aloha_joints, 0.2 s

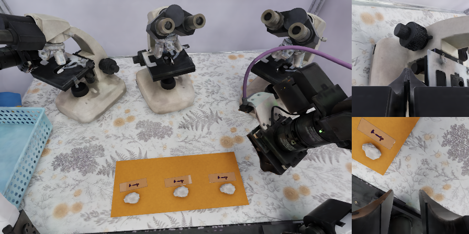R joints 26 54 46 -60 -4 -10, 154 -224 129, 31 22 -93, 59 -81 1, 39. L joints 24 126 94 1 62 -13, 540 384 157, 73 -63 -27, -37 -69 62, 0. Camera -47 -2 571, 61 -2 -79, -5 -100 -1
[0.420, 2.203, 1.641, 0.021, 1.075, -0.230, 0.00, 0.447, 0.949, 0.795, -1.049, -0.065, -0.166, 0.44]

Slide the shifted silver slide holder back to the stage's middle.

[0.397, 2.144, 1.604, 0.035, 1.089, -0.228, 0.00, 0.447, 0.949, 0.795, -1.049, -0.065, -0.166, 0.45]
